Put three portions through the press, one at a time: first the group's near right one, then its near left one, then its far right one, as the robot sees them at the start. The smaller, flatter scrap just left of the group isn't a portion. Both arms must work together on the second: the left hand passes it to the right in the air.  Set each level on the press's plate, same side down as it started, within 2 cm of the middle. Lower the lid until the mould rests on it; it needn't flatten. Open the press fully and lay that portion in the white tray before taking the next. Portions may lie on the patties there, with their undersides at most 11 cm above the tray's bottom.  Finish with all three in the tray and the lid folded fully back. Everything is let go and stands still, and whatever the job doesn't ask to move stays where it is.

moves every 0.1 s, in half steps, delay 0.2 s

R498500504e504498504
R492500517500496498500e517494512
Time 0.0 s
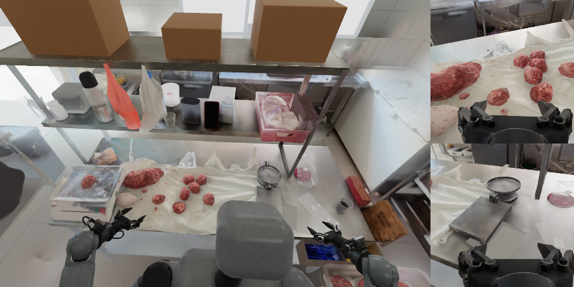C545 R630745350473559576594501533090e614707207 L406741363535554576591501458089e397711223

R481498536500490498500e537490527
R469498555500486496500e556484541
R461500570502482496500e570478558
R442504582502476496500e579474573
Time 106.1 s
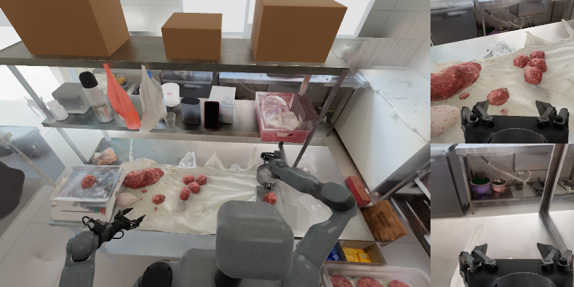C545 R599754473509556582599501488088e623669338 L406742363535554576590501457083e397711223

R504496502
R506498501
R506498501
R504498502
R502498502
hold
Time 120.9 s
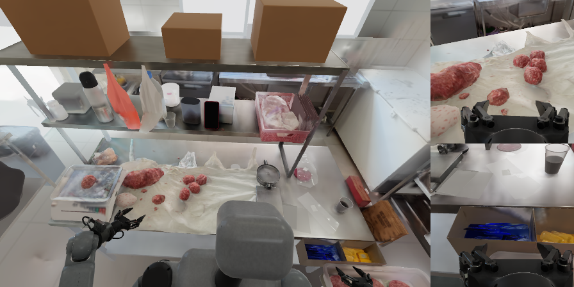C545 R663775311493565576600503507088e593720200 L406742363535554576590501457083e397711223

R449430575516492500500e506502503
R449430577516492498500e513498505
R443434576514492501500
R443434576516492500500
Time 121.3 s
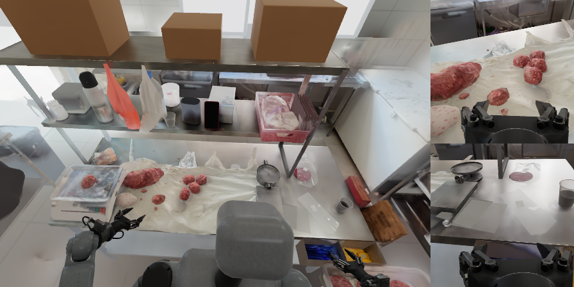C545 R653761327489555583599503512088e593723201 L406742363535554576590501457083e397711223

R443430580518492498500
R445430580516492500500e531494511
R443430580516490500500e539482510
R441442576514490499500
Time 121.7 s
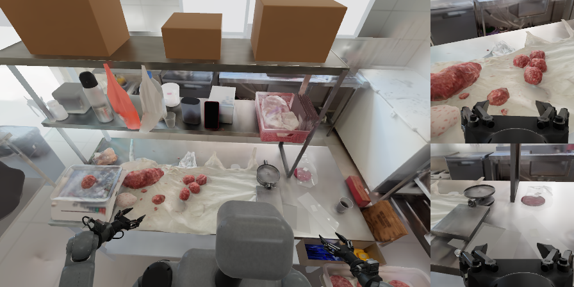C545 R641745344484543589599502516088e597726204 L406742363535554576590501457083e397711223

R437440578514492499500
R437434580516490500500e549494525
R458458548512492499500e535480511
R481496514
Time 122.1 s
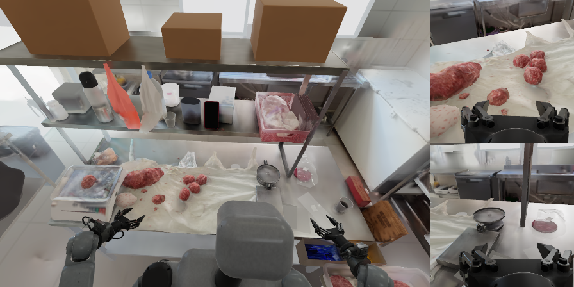C545 R632734357481535592598500521088e603726207 L406742363535554576590501457083e397711223

R496504500
hold
hold
hold
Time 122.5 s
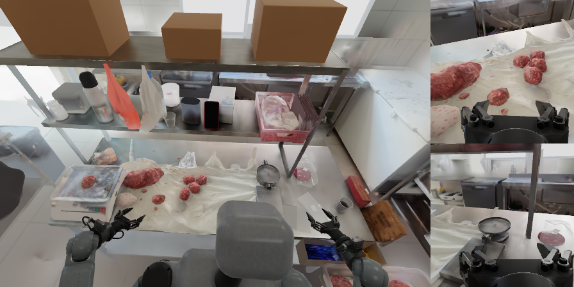C545 R628731361478532592597499523088e608724209 L406742363535554576590501457083e397711223

R500502502e504498502
R503502508498498500500e515494507
R504502516496494498500e532488515
R506502525496492496500e546480524
R505502534495488494500e557474531
R504502542493486493500e568466542
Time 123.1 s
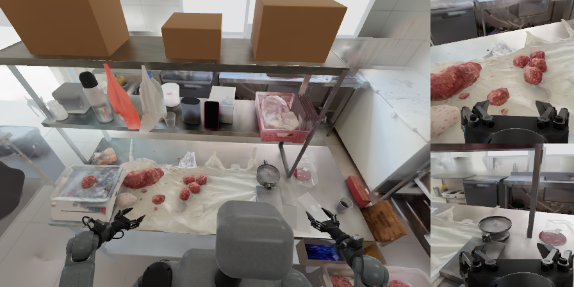C545 R629731364476535591597499526088e613722212 L406742363535554576590501457083e397711223

R503504552493484491500e577460553
R498502562493480491500e583456566
R493506571491478491500e588452580
R486506582489476489500e588448596
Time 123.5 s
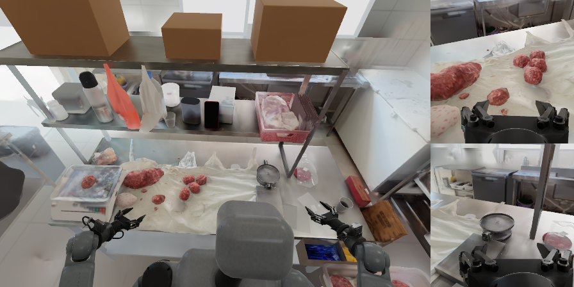C545 R629732374468540586593495536088e626715222 L406742363535554576590501457083e397711223

R474508589489474489500e583444611
R463508598491472489500e576442623
R450512605491472489500e567444636
R434514611489470489500e557446649
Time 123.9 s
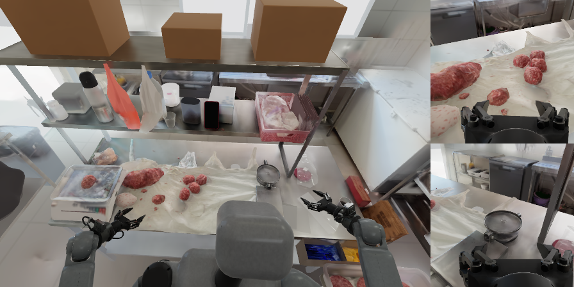C545 R626734390458548577585492552088e642705242 L406742363535554576590501457083e397711223

R418518612489468489500e542450661
R403522614491468489500e526454668
R386528611491468489500e509460674
R368534607489466491500e491468678
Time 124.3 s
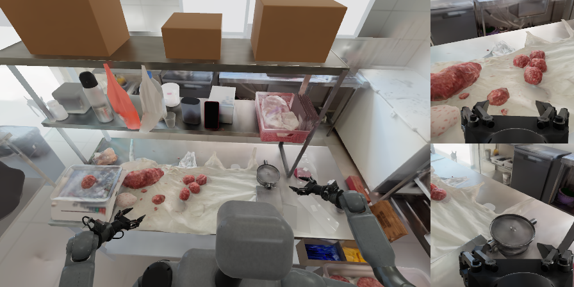C545 R612737412448557564572490568088e650695271 L406742363535554576590501457083e397711223

R353536601489466491500e473474677
R340538594491466493500e456480673
R327544579493466495500e440490665
R319548566491468495500e426496654
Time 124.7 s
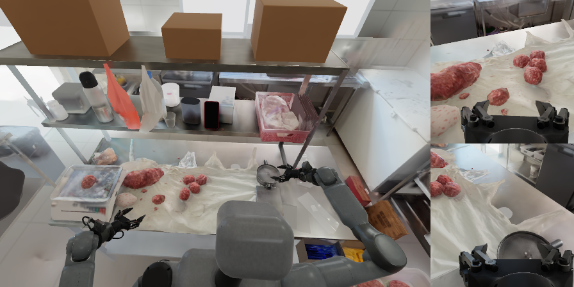C545 R589743430440563549557491582088e648690300 L406742363535554576590501457083e397711223

R310550551492468497500e414504645
R307546539494470497500e406508632
R311546524494472497500e401514616
R314542510494472499500e397516602
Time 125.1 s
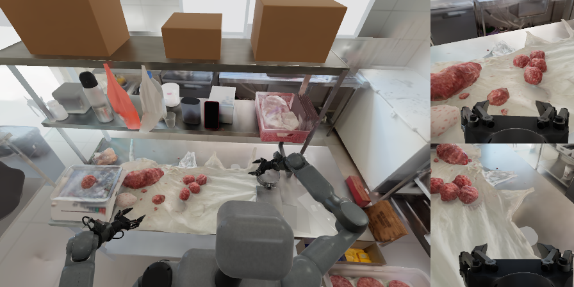C545 R555752443433567533538494592088e634689329 L406742363535554576590501457083e397711223

R323540501494474501500e396518588
R336536492494476501500e401518574
R350532484496478500500e407518559
R368528481496482500500e416518546
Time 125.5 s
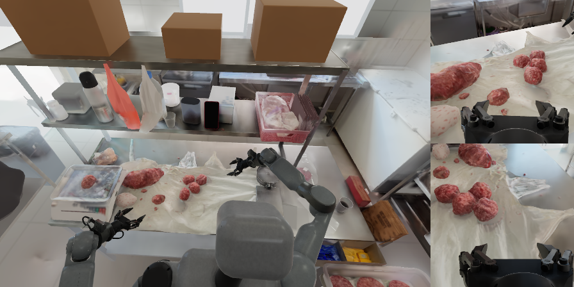C545 R517761444429569516519498598088e613693350 L406742363535554576590501457083e397711223

R387524477496484500500e427516535
R410516481498488502500e442512526
R434510486498492502500e458508518
R461506492e473506511
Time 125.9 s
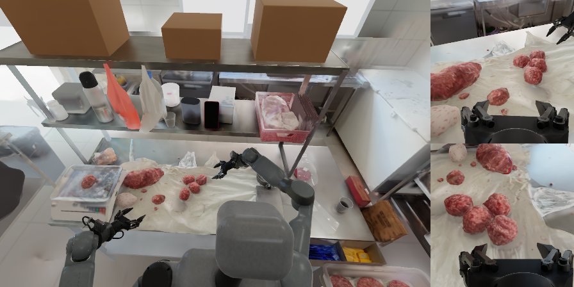C545 R495766440427568506509500600088e599695358 L406742363535554576590501457083e397711223

R483504496e488502505
R496500500
hold
hold
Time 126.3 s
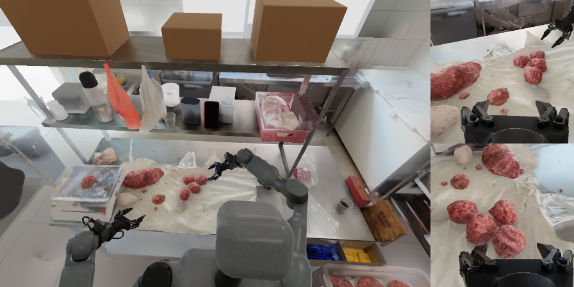C545 R490767439427568505507501600088e595696359 L406742363535554576590501457083e397711223

hold
R482520504
R464542505
R472536499
R476534498
R476532506
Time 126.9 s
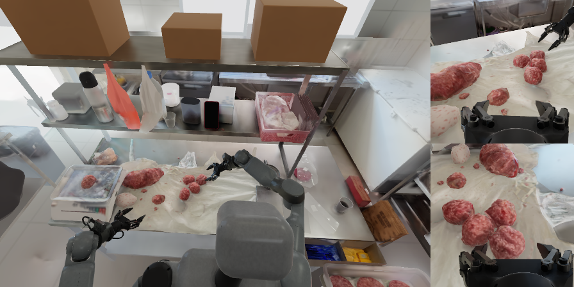C545 R485772440427568504507501600088e591699361 L406742363535554576590501457083e397711223

R472536503
R482522498
R488518501
R488518503
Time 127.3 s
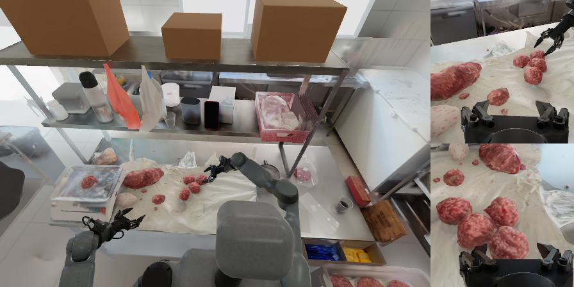C545 R481777440427568504507501600088e586702362 L406742363535554576590501457083e397711223

R486520501
R488516501
R492514501
R494512501
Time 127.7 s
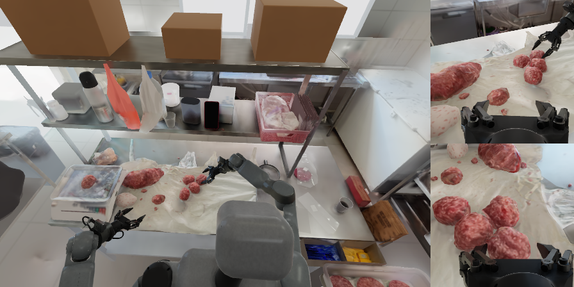C545 R479780441427568505507501600088e584704362 L406742363535554576590501457083e397711223

R494512501
R494510501
R494512501
R496510500
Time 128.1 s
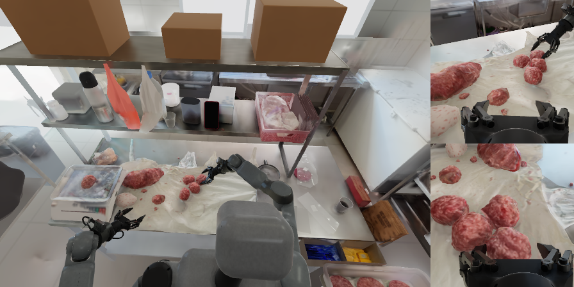C545 R478782441427568505507501600088e582705362 L406742363535554576590501457083e397711223

R498506500
hold
hold
hold
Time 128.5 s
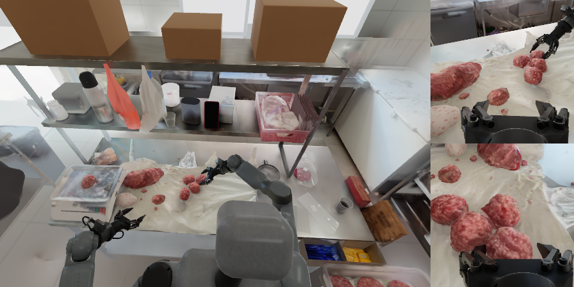C545 R477783441427568505507501600088e581705362 L406742363535554576590501457083e397711223

R500502500500498500461
R500500500500498500461
R502502502500500498472
R500502500500500500488
R500502500500500500490
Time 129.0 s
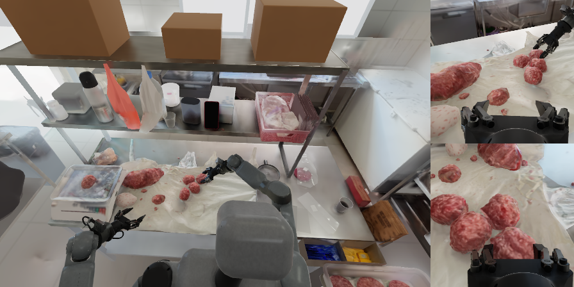C545 R477783441427568504507501600060e581705362 L406742363535554576590501457083e397711223

R502502500500500500491
R500500500500500500491
R515464490
R531430483
R548408479
R558408478
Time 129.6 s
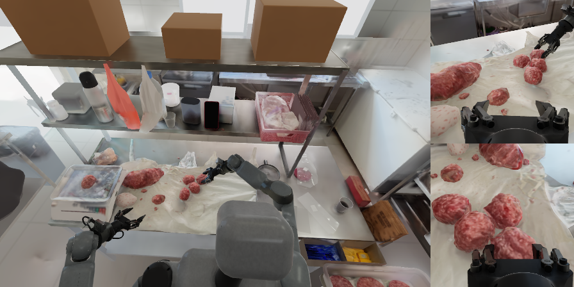C545 R480779438428569503506502600060e586702361 L406742363535554576590501457083e397711223

R565418470
R569422467
R571426465
R573428465
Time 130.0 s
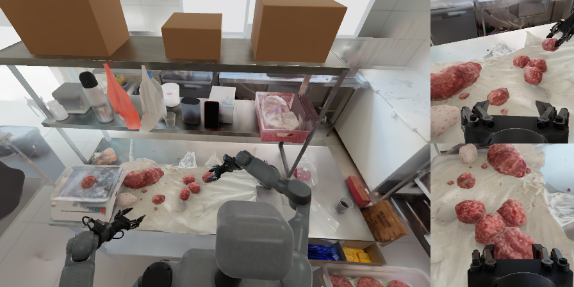C545 R490766433428569504506501600060e599695357 L406742363535554576590501457083e397711223

R544452480
R516474496
R496488498
R496490498
